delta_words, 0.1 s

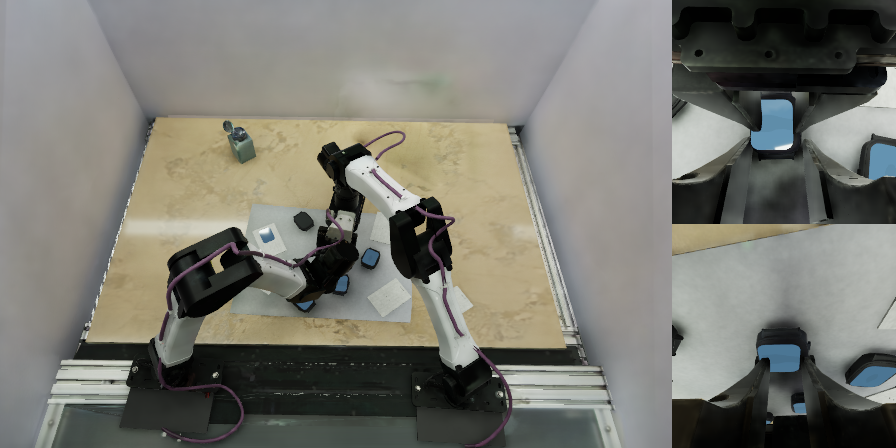R 32 935 520, 0 100 0, 97 0 -24, 29. L 25 946 492, 20 43 88, 97 0 -23, 41. Camera 966, 2 86 50, 100 -2 0

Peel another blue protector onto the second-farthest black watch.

R up 1 away 1 tipaway 0 close 1 L right 0 close 5
